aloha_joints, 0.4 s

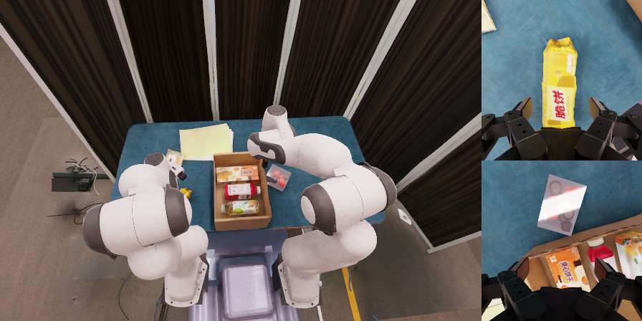R joints 5 -5 13 -139 2 134 75, 453 -107 202, 0 0 -100, -97 23 0, 85. L joints 19 -18 -4 -173 -4 155 10, 296 333 99, 0 -1 -100, -60 -80 1, 76. Camera -196 33 1198, 54 -1 -84, 1 -100 2
[0.327, -0.308, -0.069, -3.016, -0.064, 2.707, 0.174, 0.89, 0.081, -0.093, 0.226, -2.427, 0.034, 2.332, 1.302, 1.00]

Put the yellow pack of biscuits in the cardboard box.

[0.334, -0.295, -0.069, -3.010, -0.056, 2.716, 0.175, 0.89, -0.011, -0.154, 0.137, -2.489, 0.033, 2.330, 1.347, 1.00]
